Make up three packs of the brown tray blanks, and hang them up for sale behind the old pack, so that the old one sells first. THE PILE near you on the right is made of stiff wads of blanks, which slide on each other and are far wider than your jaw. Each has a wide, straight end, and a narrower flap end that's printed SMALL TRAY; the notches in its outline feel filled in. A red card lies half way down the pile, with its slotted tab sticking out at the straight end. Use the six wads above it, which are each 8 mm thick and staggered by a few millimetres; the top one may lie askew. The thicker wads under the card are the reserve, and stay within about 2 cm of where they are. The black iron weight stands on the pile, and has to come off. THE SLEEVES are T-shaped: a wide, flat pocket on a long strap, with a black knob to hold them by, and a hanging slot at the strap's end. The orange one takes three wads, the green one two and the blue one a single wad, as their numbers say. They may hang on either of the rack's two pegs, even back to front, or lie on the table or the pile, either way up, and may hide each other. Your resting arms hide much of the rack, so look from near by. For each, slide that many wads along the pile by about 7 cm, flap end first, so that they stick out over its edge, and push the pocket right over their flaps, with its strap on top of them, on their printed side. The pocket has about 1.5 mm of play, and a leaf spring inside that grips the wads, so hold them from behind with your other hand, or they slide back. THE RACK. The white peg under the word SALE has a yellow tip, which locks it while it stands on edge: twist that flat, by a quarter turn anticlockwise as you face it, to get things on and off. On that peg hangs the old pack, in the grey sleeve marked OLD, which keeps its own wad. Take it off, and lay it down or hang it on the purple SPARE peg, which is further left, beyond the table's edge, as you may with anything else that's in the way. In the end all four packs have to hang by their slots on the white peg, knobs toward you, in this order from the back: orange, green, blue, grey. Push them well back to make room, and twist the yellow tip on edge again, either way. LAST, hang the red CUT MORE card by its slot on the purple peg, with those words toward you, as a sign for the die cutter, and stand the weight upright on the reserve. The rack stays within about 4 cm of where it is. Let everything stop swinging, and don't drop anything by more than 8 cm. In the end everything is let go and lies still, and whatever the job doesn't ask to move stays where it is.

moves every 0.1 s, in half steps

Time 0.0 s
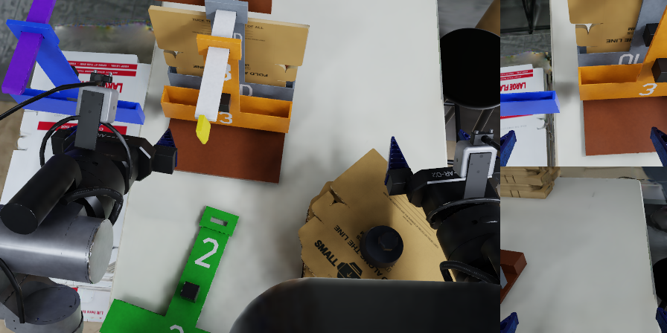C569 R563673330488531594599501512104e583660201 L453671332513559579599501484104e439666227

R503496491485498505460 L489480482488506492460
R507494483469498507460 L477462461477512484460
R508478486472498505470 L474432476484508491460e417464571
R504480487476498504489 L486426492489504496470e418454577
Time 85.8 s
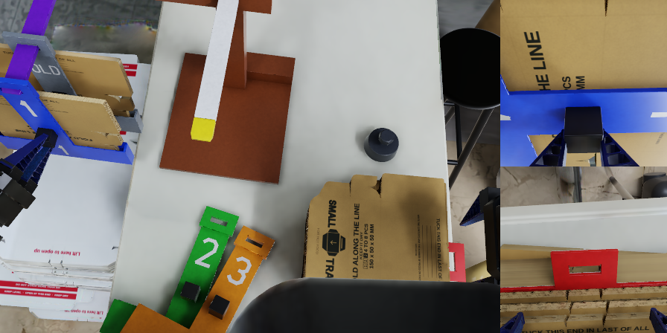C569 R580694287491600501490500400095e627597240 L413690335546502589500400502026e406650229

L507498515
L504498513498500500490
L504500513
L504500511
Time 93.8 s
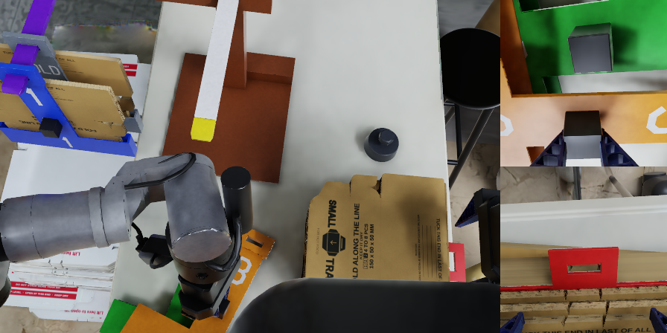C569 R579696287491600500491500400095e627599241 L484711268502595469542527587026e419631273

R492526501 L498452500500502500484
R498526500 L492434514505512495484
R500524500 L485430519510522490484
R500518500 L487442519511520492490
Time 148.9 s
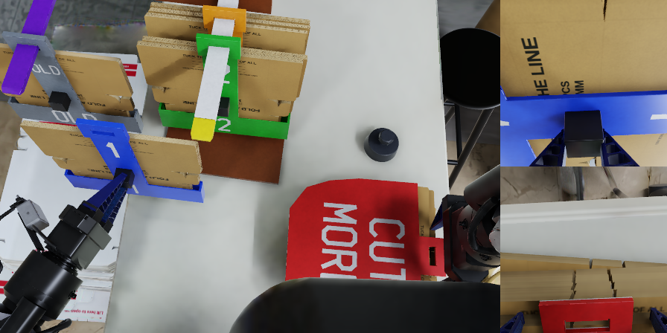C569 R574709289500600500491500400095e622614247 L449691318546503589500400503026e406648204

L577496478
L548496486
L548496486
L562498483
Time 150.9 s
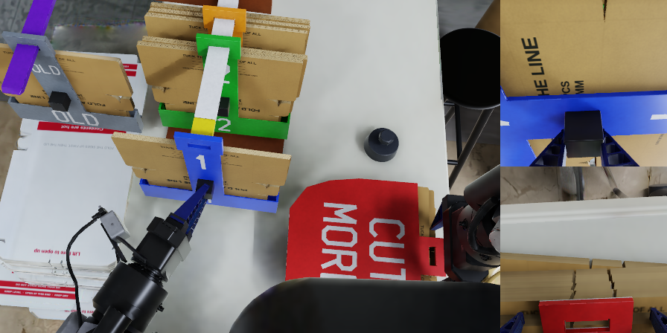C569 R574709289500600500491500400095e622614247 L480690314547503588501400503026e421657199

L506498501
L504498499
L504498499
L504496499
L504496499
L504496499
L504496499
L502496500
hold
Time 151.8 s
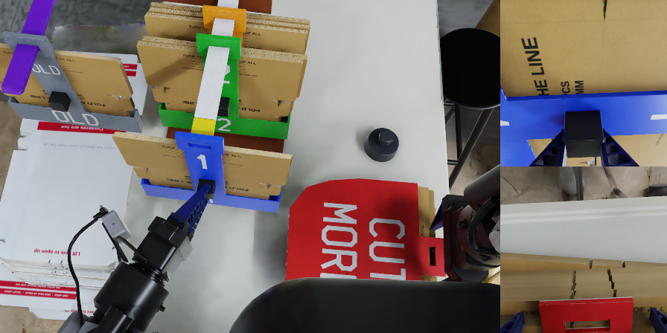C569 R574709289500600500491500400095e622614247 L480690314547502588500400503026e421657200

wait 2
L501500508502502500490
L502502514506502499490
L503502528
L503504538
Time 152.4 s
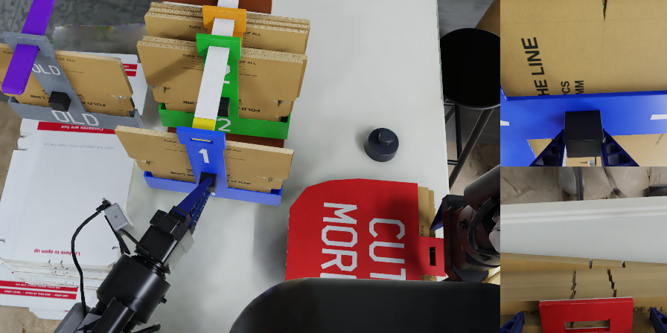C569 R574709289500600500491500400095e622614247 L481690318548500588500400500026e422658204

L506502556
L507502566498498500490
L507500564
L503500538
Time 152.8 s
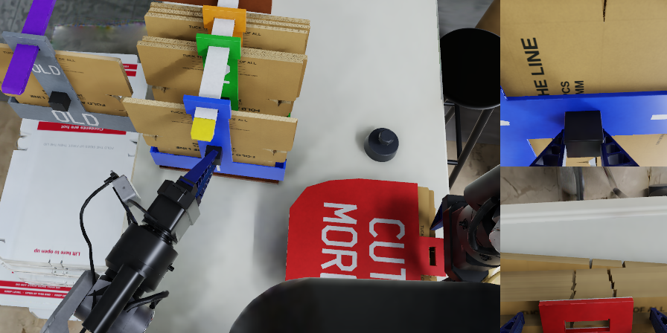C569 R574709289500600500491500400095e622614247 L483690328548501588500400501026e423661212

L501502530498500500490
L502502532
L502502532
L501502526
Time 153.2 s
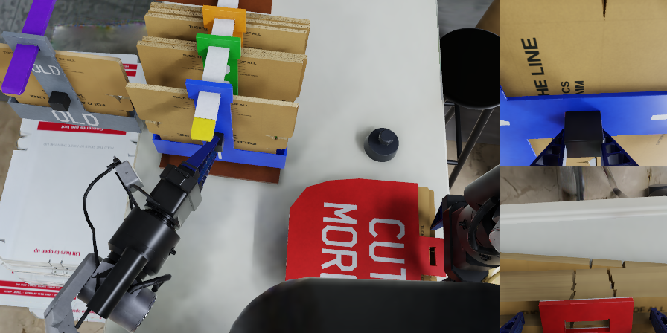C569 R574709289500600500491500400095e622614247 L483690335548501588500400501026e424662218

L502502522
L501502518498500500490
L500504514
L500504512
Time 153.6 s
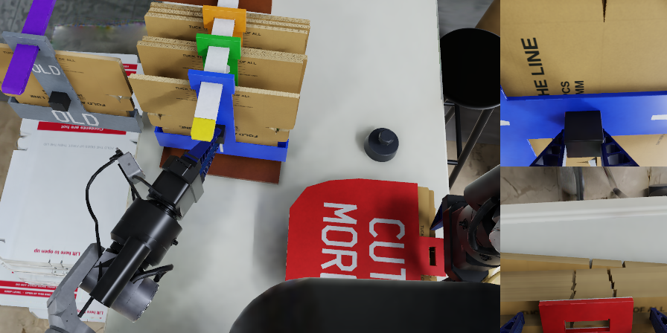C569 R574709289500600500491500400095e622614247 L484690338548502588500400502026e424662222

L500502514
L500502514
L500502510
L499502504
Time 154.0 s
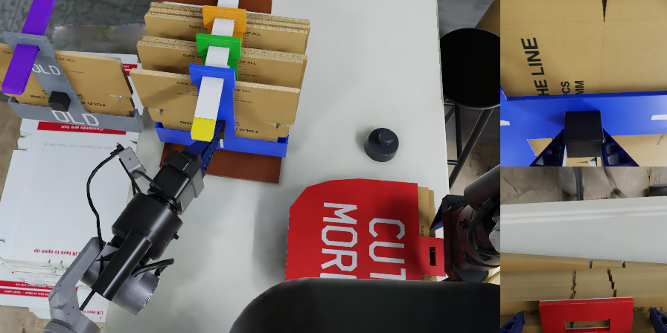C569 R574709289500600500491500400095e622614247 L484690340548502588500400502026e424662224

hold
hold
hold
R500500500500500498460 L498502500498500500525
R500500500500500498460 L500502500498500500525
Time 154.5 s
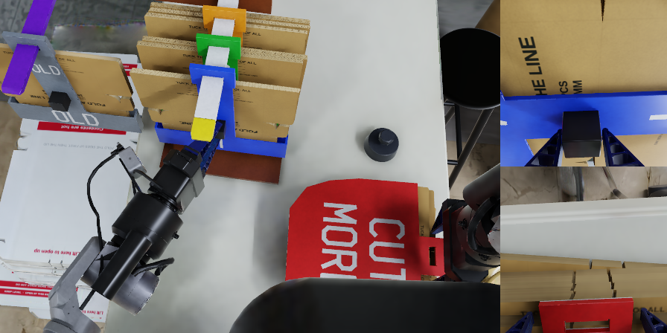C569 R574709289500600500491500400072e622614247 L484690341548502588499400502039e424662224

R500500500500500500460 L500502500500500502518
R500500500500500500476 L498508498
R502500500500500500476 L498506498
R502500500500500500476
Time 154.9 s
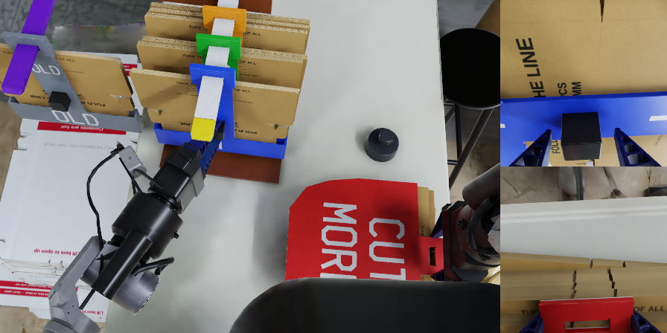C569 R574709289500600500491500400064e622614248 L484690341548502588500400502049e424662223

hold
L484502476
L467500453
R500486500 L444500467498498500500
R500470500 L431496490500496498500
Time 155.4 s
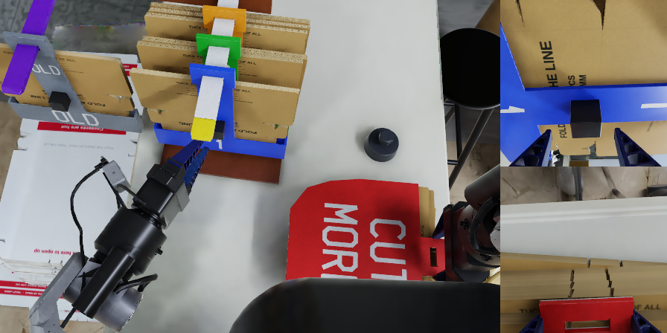C569 R574708289500600500491500400064e622613247 L476690335547502588500400503049e419659218

R500462502 L425494501
R497470509502488500490 L425502503498496500500
R496480515502478500490 L424502507
R495482517500476500490 L424498509500496500500
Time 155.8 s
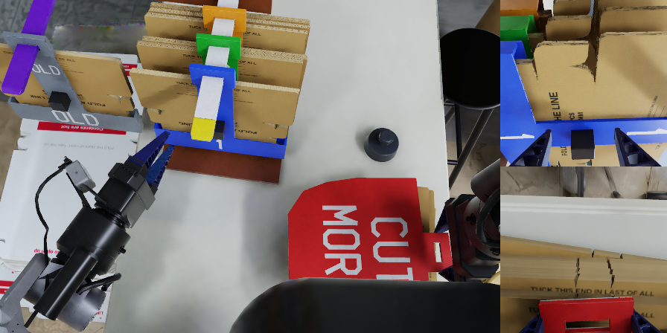C569 R574703290500600500499500400064e623610248 L463690335546503589499400503049e413656218

R496490511500486500490 L453500508
R494494511502486500490 L455498508500496502500
R494496513500478500490 L441496510
R493496516500474500490 L423498515500496500500
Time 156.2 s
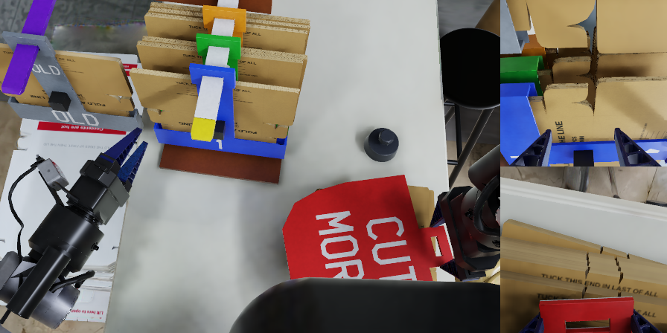C569 R573701293500600500516500401064e621611250 L450690337544503590500400503049e408652219

R496498511500486500490 L455500510
R493498509500486500490 L455498510
R492498512500478500490 L439496513500496500500
R488498514500476500490 L425498515
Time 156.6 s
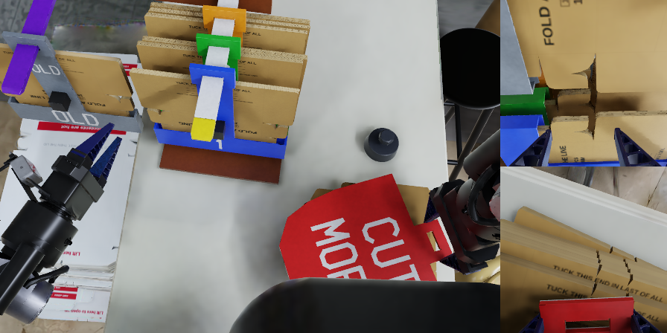C569 R572701295500600500530500404064e620611253 L439690339542503591500400504049e405650221

R493498507500486500490 L457498510
R493498507500486500490 L455498512500498500500
R492498512500478500490 L441496512500496500500
R488496514500476500490 L425498515
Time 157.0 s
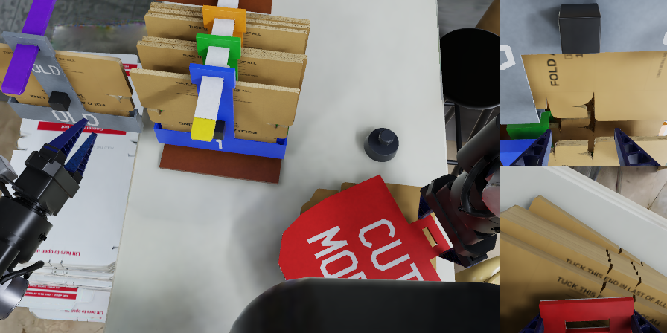C569 R570700297500600500543500410064e618612255 L428690341540504592500400504049e402647225

R493498507500486500490 L455498510
R491498508500486500490 L456500514500496500500
R490498510500478500490 L442500516
R486496513500474500490 L428498521500496500500
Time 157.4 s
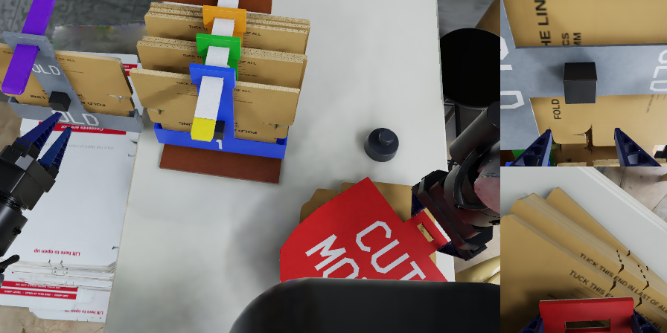C569 R569700299500600500555500417064e616613257 L417690343538503592499400504049e402646231

R486498513500472500490e484516515 L465500543
R482498513500470500490e482516515 L505502562
R486498511500478500490 L520498555
R484496513500474500490 L508498525
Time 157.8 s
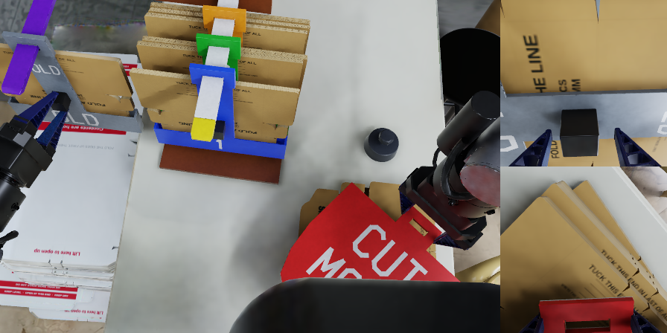C569 R566699301500600500571500429064e613615261 L416690353537503593500400504049e405646240

R482496513500466500490 L501500506
R476496512500464500490
R475498510500462500490
R475498510500462500490
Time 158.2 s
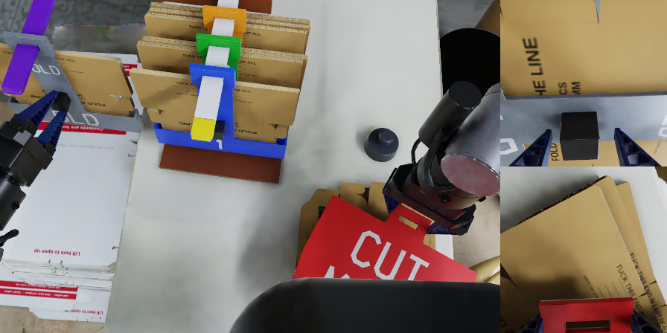C569 R561699303499600500588501452064e609616265 L415690353537503593500400504049e405646241

R475498510502464500490
R473498509502462500490
R475498506500462498490
R473498507500462498490
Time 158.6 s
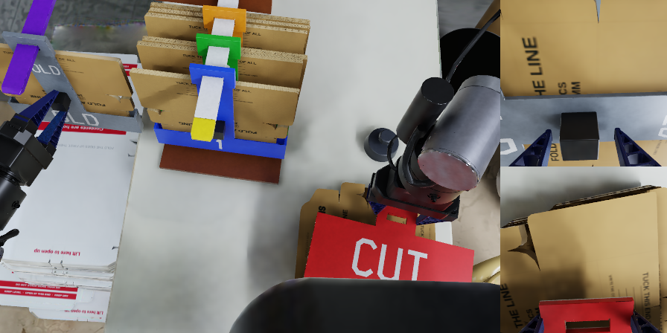C569 R556699305499600500598500478064e605617269 L416690353537503593499400504049e405646241

R473498507500462500490
R472500503500462500490
R472500501500464500490e476512514
R469500499500462500490
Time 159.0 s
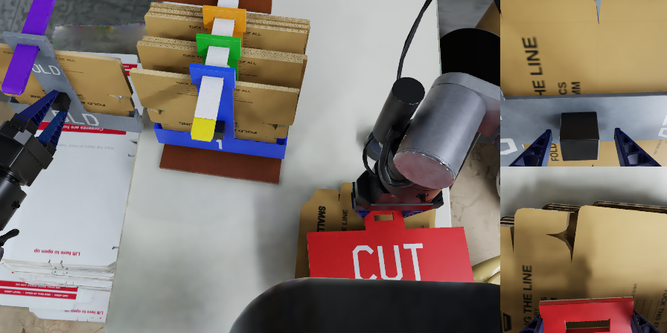C569 R550699305499600500600501507064e600618272 L416690353537503593499400504049e405646241

R467500500500462500490
R469500499502462498490
R469500497502462500490
R466500494500462500490
